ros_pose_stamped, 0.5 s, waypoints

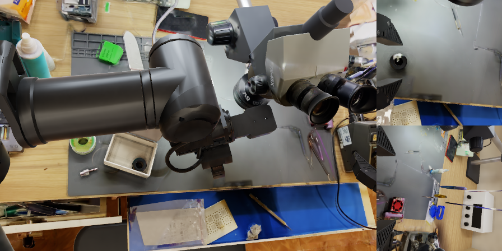R 262 -341 177, 78 22 -59, 26 -97 -1, 100. L 278 -35 55, 6 -34 -94, -99 -17 0, 56. Camera 155 207 719, 26 -27 -93, -7 -96 26
right_pose: {position: {x: 0.2623, y: -0.3415, z: 0.1769}, orientation: {x: -0.884, y: -0.115, z: -0.449, w: 0.063}}
right_gripper: {position: 0.1004}
left_pose: {position: {x: 0.2776, y: -0.0353, z: 0.0551}, orientation: {x: 0.753, y: -0.635, z: 0.133, w: 0.112}}
left_gripper: {position: 0.0564}

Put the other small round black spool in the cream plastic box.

right_pose: {position: {x: 0.2622, y: -0.3419, z: 0.1766}, orientation: {x: -0.884, y: -0.115, z: -0.449, w: 0.063}}
right_gripper: {position: 0.1000}
left_pose: {position: {x: 0.2798, y: -0.0335, z: 0.0251}, orientation: {x: 0.752, y: -0.636, z: 0.134, w: 0.112}}
left_gripper: {position: 0.0452}
